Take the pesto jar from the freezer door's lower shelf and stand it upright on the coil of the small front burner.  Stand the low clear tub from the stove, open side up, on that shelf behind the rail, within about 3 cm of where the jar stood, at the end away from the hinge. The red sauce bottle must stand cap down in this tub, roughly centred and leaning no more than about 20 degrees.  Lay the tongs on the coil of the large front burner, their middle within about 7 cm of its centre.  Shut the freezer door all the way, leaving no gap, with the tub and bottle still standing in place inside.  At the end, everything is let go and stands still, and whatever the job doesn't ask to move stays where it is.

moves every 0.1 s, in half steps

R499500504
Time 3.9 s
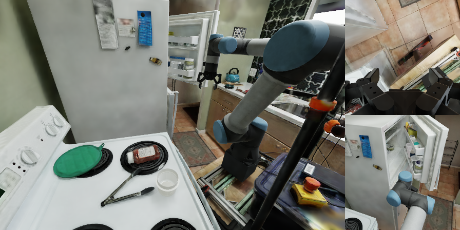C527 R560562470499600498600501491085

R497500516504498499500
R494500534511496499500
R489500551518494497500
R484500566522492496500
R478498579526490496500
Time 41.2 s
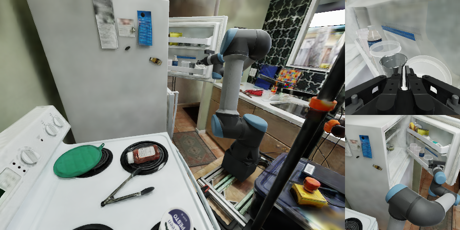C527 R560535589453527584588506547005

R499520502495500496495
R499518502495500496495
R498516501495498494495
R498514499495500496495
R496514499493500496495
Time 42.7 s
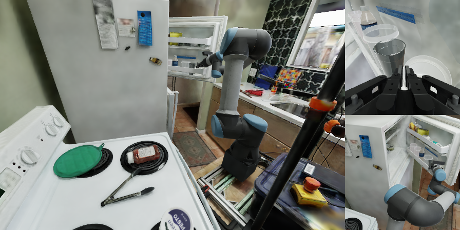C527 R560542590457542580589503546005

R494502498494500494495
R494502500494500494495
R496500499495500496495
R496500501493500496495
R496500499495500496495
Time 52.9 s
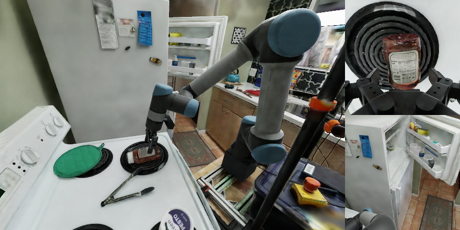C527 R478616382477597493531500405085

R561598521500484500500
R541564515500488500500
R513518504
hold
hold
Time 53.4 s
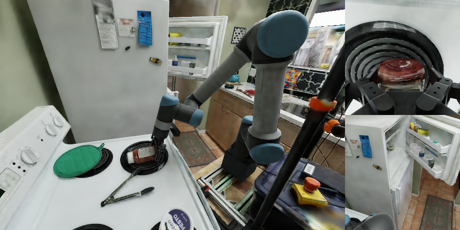C527 R484627384478597491537500407085

hold
R498498501500500500460
R498498501500500500460
R498498501500500500460
R500498500500500500460
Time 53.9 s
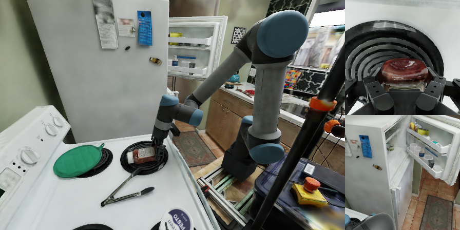C527 R484626385478597491537500407071

R500498500500500500460
R500498500500500500460
R501470502
R503438505
R515418538511496491490
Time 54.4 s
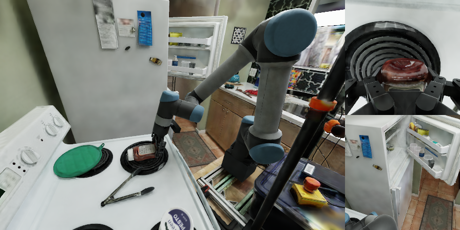C527 R485620385479597492537500407071

R527420567520492483490
R539424598530488476490
R542426603530488476490
R544428608533488475490
R545430606531488474490
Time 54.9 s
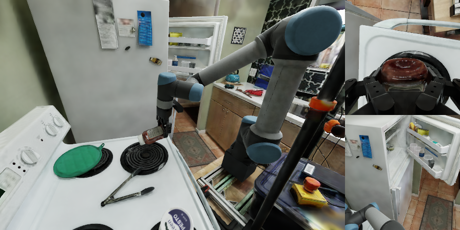C527 R494604406497599512546512412071

R547428606531488474490
R544428608531488474490
R546428608532488472490
R544428608532488472490
R547428606532488472490
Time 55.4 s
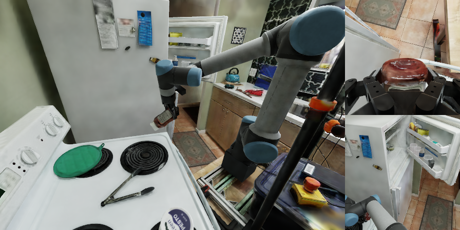C527 R505589430517592536558521421071

R545426606533488475490
R545426606531486474490
R545426606531486474490
R544426608531488474490
R544426608530488476490
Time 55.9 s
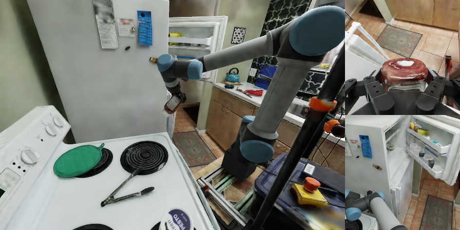C527 R515573454529575559570525433071

R544428608529490475490
R545428606529488475490
R545428606529490475490
R545428604529488475490
R545428606528490477490
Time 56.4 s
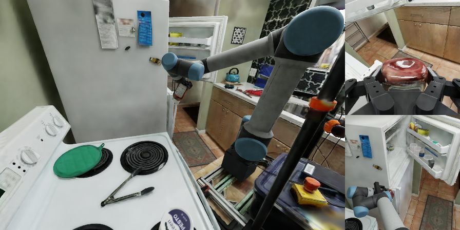C527 R525557478536554576580524446071

R545430604528490477490
R545430606526490477490
R543432605526490477490
R543432605524490476490
R543432605524490478490
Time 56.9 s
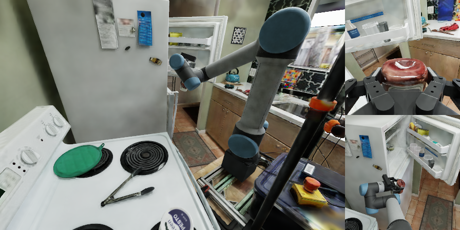C527 R534541502536530588588519457071

R543432605524492478490
R540432607523492480490
R539432606523492480490
R539430606521492479490
R539430606523492480490
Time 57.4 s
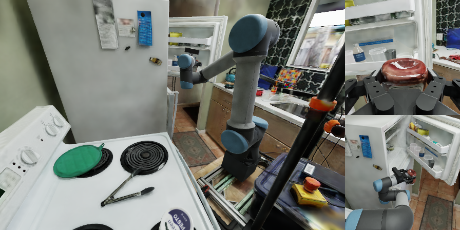C527 R543525526533508594593511466071

R539430606520492481490
R539430606522490482490
R539430606520490481490
R540432607523492480490
R539430606523492480490
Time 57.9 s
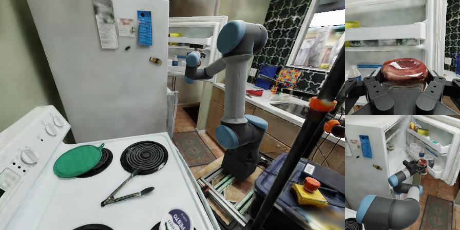C527 R552510549526488596597502474071

R526456566514496488490
R510480528506498495490
hold
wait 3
R501500511
R504504522502502499490
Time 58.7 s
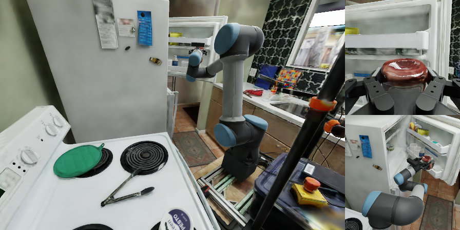C527 R554506556524483595597499475071

R507506531
R506506533504504499490
R509506532
R511506533504504499490
R513508531
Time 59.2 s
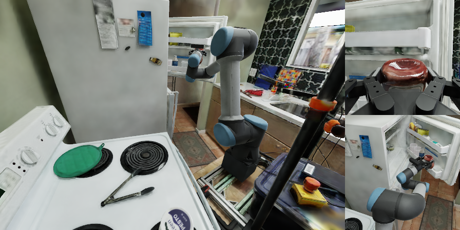C527 R556507563526480594596500473071

R513506533502504499490
R513506531502504499490
R513506531
R514506529504502499490
R514506529504502499490
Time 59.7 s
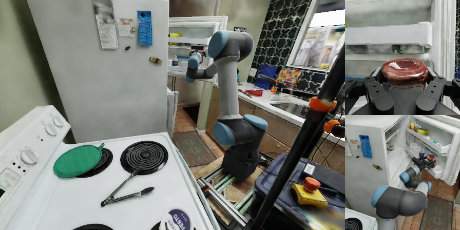C527 R558508570528477593596500471071

R516506528505502497490
R516508528505502497490
R516508528
R515508526504500499490
R515508526504500499490
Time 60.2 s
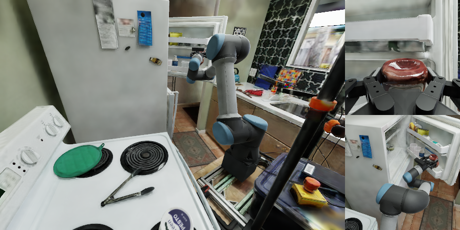C527 R561510575528474592596500471071

R516510524505500497490
R515510526
R514510523502500499490
R512510522
R512512521
